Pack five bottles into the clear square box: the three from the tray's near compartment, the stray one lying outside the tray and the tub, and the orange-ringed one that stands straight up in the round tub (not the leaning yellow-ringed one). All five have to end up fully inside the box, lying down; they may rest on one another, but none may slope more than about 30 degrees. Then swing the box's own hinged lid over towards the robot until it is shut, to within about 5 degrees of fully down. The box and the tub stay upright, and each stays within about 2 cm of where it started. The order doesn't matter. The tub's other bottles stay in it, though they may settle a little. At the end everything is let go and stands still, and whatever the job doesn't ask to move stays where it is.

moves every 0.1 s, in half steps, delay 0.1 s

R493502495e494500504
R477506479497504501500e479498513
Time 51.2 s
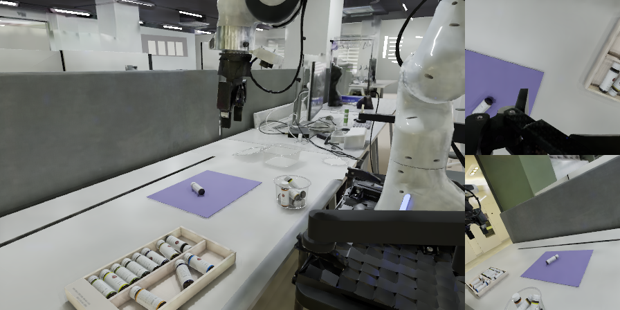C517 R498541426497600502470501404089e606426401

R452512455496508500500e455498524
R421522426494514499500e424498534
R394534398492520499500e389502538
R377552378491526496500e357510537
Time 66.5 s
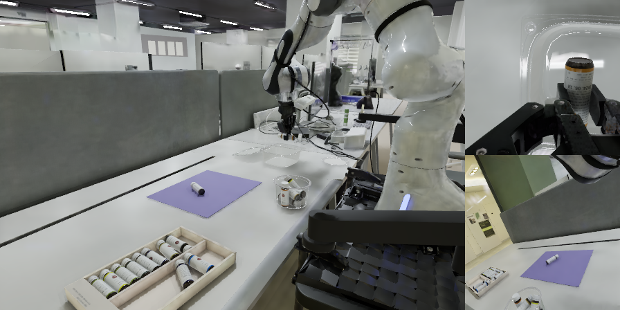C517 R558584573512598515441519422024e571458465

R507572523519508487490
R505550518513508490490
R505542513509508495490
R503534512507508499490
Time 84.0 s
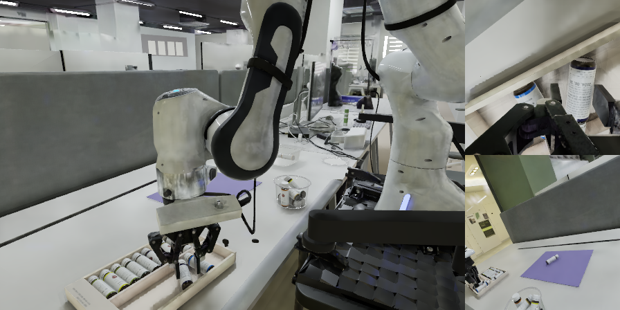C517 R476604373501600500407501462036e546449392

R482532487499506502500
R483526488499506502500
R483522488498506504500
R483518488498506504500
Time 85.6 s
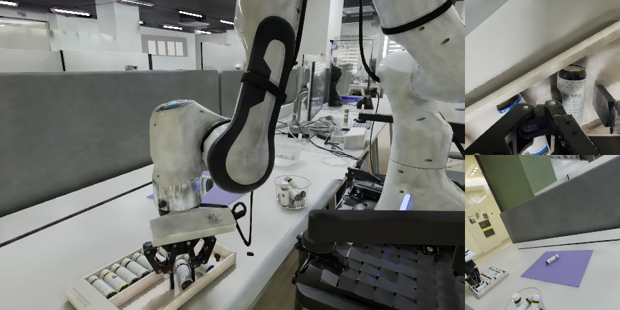C517 R474608371500600500406499465033e543453390

R504502502501498498467
R505500502501498498476
R505500502501498498476
R505500502501498498476
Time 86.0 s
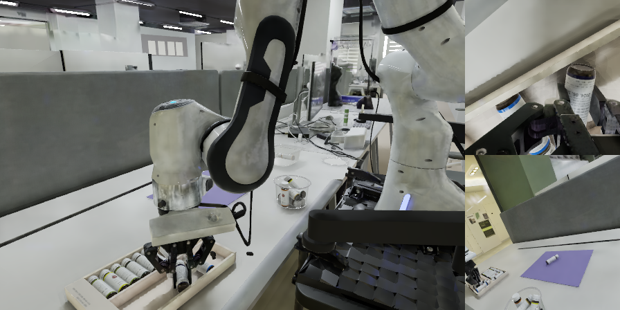C517 R474607371500600500406499465024e544452391

R505500502
R505500502
R505500502
R505500502
R505460502
R505420502
R506380507
R507348510
R517336531
R532340551
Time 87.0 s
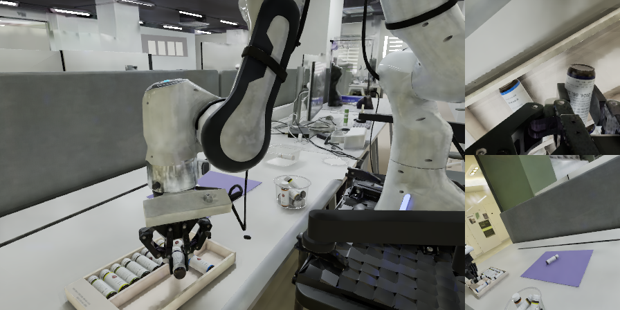C517 R472594371500600500406500465024e550446393

R537384549
R534426537
R528460521
R521480512
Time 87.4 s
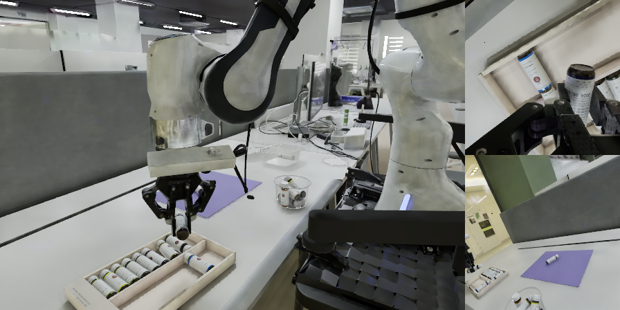C517 R475581376500600500406500465024e559438396

R516486509
R511484509
R508482508
R507482505
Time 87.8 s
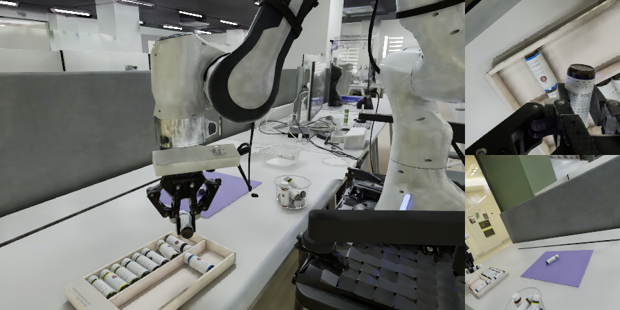C517 R476581377500600500407501464024e561437397

R505486502
R505492498
R502500496
R499504497
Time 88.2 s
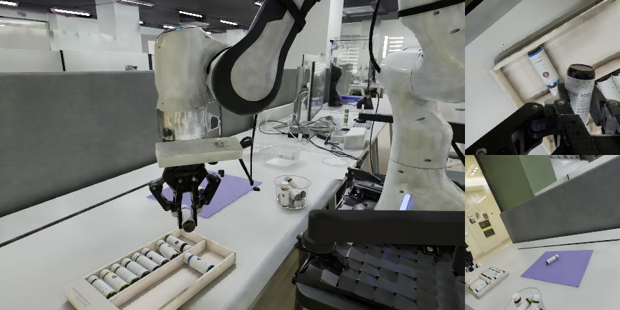C517 R477578377500600500407500464024e562436397

R498506499
R496506498
R496504500
R496504498
R496504498
R496504498
R496504498
R496504498
R496504498
R495502498
R495502498
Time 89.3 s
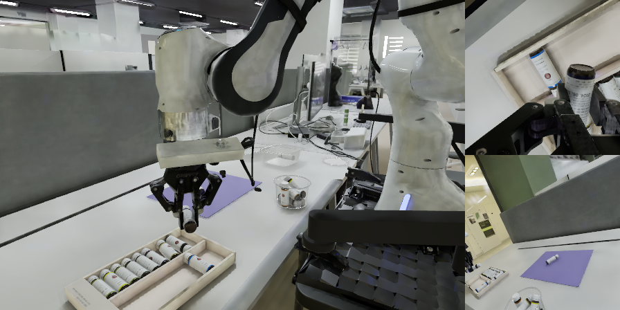C517 R477579377501600500407500464024e562436397

R495500498
R496500498
hold
hold
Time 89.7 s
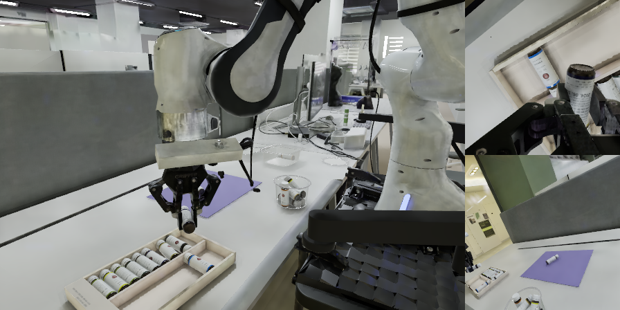C517 R476579377500600500407500464024e562436398

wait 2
R498500505e500500500
R492500518e496502505
R480500539500498500490e491504511
R468500571501494498490e485506520
R457500601502492496490e476510529
R451500629502490496490e472514538
